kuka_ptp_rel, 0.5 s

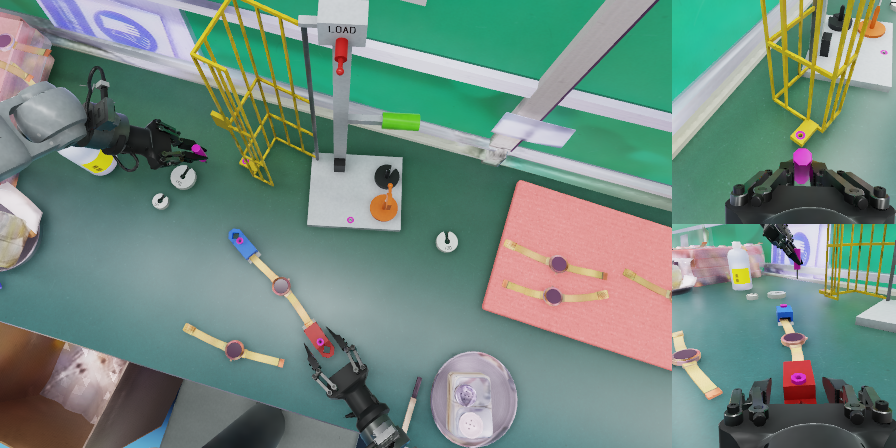R joints -41 21 -68 103 32 38 16, 283 -103 17, 57 76 -31, 80 -60 0, 55. L joints -24 -35 85 -76 -60 12 35, 569 226 100, 30 -57 -77, -88 -47 0, 17. Camera 295 -137 997, 23 7 -97, 28 -96 0

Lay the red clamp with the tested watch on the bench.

R: PTP_REL {A1 6.82, A2 -8.60, A3 1.92, A4 14.20, A5 6.71, A6 -19.37, A7 -6.81}
R: GRIP(56.0)
L: GRIP(0.0)
